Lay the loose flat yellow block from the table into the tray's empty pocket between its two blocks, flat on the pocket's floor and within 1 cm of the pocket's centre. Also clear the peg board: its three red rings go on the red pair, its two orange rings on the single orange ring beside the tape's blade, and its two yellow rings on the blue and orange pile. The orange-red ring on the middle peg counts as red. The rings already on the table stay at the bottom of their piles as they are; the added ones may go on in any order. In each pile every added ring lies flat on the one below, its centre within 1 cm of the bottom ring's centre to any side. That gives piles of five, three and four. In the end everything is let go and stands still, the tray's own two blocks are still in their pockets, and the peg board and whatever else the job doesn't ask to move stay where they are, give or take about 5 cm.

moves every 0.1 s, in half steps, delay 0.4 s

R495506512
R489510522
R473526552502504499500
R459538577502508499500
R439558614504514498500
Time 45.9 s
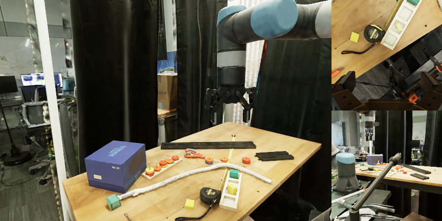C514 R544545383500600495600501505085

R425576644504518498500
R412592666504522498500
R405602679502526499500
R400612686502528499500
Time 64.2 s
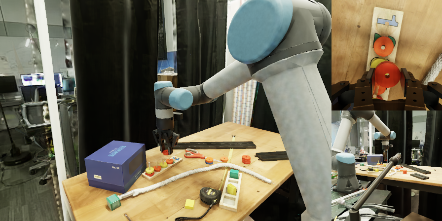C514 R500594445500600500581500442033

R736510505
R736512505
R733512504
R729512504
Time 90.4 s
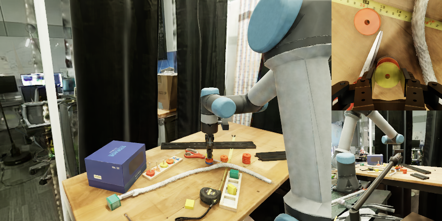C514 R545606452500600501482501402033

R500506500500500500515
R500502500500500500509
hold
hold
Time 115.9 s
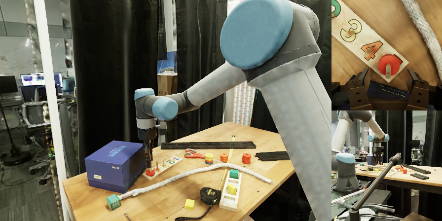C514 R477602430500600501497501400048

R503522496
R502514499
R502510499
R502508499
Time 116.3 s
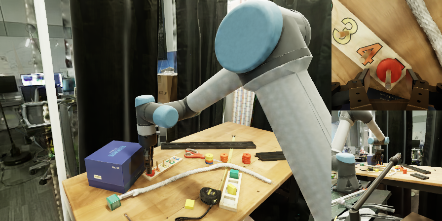C514 R477608430500600501497501400048

R502506499
R502504499
hold
hold
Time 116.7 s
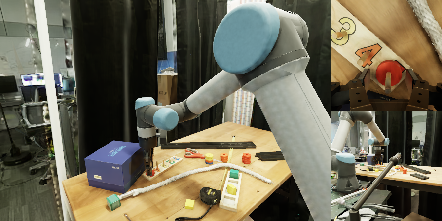C514 R477609430500600501497501400048

hold
hold
hold
R500498500498500501467
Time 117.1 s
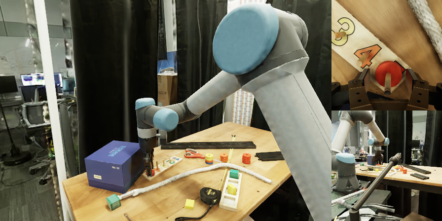C514 R477610429500600501497501400048

R500498500498500501467
R500498500500500500467
hold
R500492500500500500482
R500486500500500500482
R500470500500500500482
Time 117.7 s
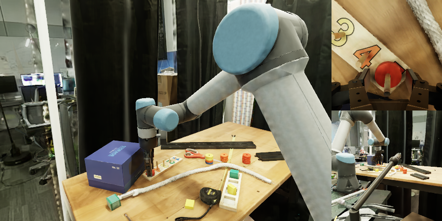C514 R478610429500600500497500400034

R498452501
R498430501
R499412503
R499400503
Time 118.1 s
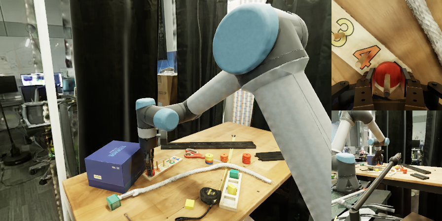C514 R478610429500600500497500400033

R497392504
R529396508
R561402514
R616428524
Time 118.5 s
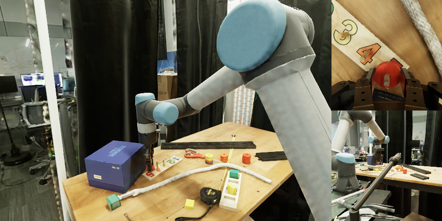C514 R478601429500600500497500400033

R659452531
R695478535
R714496537
R726508537
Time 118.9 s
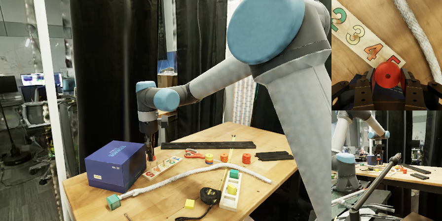C514 R482591430500600500497500400033

R730514537
R733516538
R733518538
R733518538
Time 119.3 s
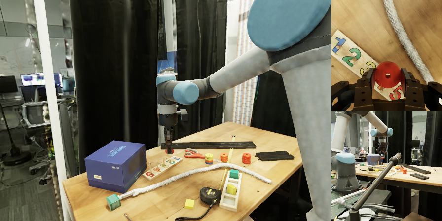C514 R506589435500600500497500400033

R733520538
R730520537
R726520537
R703516533
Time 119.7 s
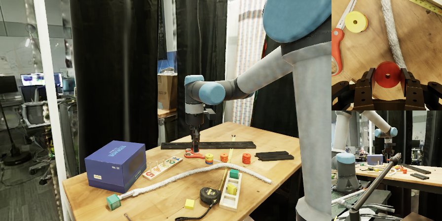C514 R537591441500600500497500400033

R684514530
R640510523
R605506516
R568504510
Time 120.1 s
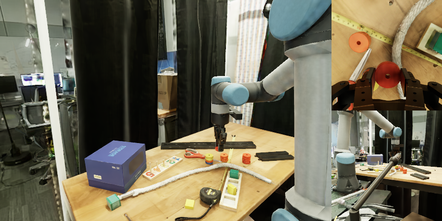C514 R564594445500600500497500400033

R544502507
R524500503
R513498503
R507498501
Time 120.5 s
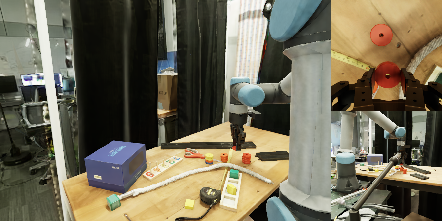C514 R578595448499600500497500400033

hold
hold
hold
hold
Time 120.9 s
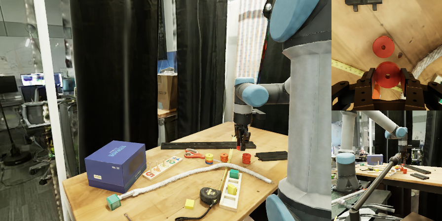C514 R581596448499600500497500400033

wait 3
R507502501
R517502503
R533508508
R547514509
R545524509
R538536508
R525540505
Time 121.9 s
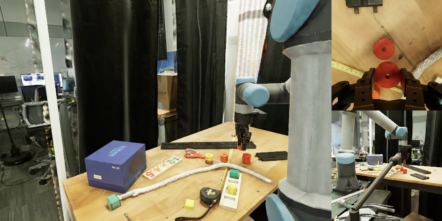C514 R583595448500600500497500400033

R515542503
R509536500
R504530500
R502520499
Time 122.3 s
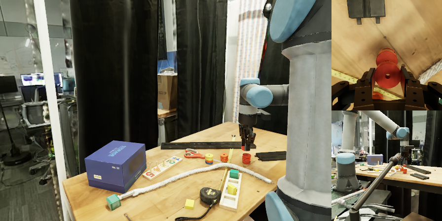C514 R587598449500600501497501400033

R502514499
R502510499498500501515
R502508499498500501515
R502508499498500501515
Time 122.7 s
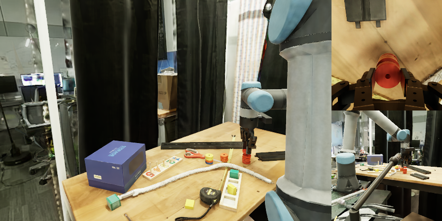C514 R588601450500600501497501400033

R500506500499500498515
R500504500499500498509
hold
hold
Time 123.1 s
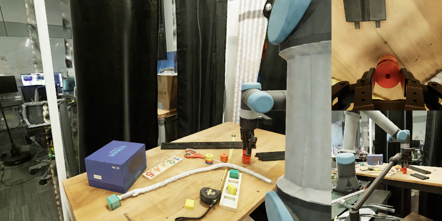C514 R588602450499600500497500400044

hold
hold
hold
hold
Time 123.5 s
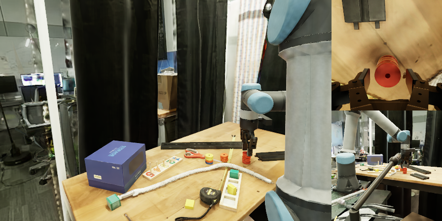C514 R588603450500600500497500400048

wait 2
R500488500501500502491
R500478500501500502491
R485462488501500502491
R471448474
R435450443500504500500
R404458417500506500500
R373474387500510500500
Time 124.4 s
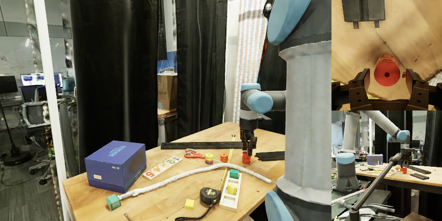C514 R588602449500600500497500400040

R351488367500512500500
R338500354500516500500
R331506346500518500500
R328510343500520500500
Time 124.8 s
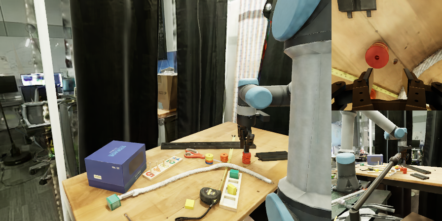C514 R579596443500600500496500400039

R327512341500522500500
R326514340500522500500
R326514340500522500500
R330514342500522500500
